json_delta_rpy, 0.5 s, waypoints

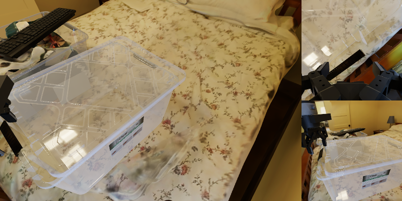R 330 9 316, -1 2 -100, -67 -75 -1, 85. Camera 408 -396 718, 47 40 -79, 65 -76 0

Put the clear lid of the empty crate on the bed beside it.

{"arm": {"position": {"x": 40.7, "y": 25.8, "z": -0.9}, "rotation": {"roll": 3.9, "pitch": -11.9, "yaw": -32.3}}}
